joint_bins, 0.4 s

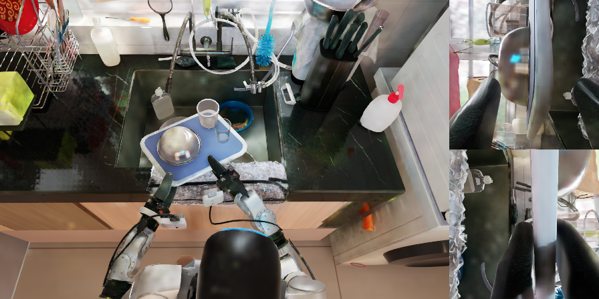R joints -26 -3 27 -2 -73 -10 21, 339 93 101, 68 74 -2, 2 1 100, 12. L joints 32 34 12 -35 50 -15 -1, 263 190 105, 95 -30 0, -1 -1 -100, 51. Camera -23 20 836, 49 5 -87, 12 -99 2

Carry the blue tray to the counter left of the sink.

128 128 128 128 127 129 128 0 123 128 126 129 129 130 125 165
